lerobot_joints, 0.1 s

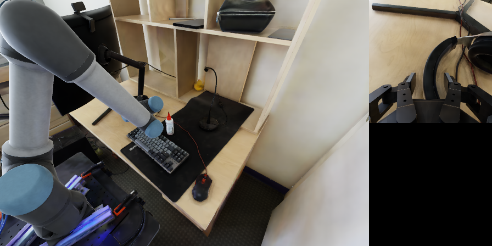R joints -191 -60 122 -142 -42 -120, 520 219 36, 4 75 -66, 96 15 22, 45. Camera 101 -463 630, 61 44 -66, 59 -81 0
{"j1.pos": -191.5, "j2.pos": -60.1, "j3.pos": 122.1, "j4.pos": -142.2, "j5.pos": -41.6, "j6.pos": -120.3, "grip.pos": 53}

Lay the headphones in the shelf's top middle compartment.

{"j1.pos": -191.4, "j2.pos": -59.7, "j3.pos": 122.2, "j4.pos": -142.8, "j5.pos": -41.5, "j6.pos": -120.2, "grip.pos": 6}
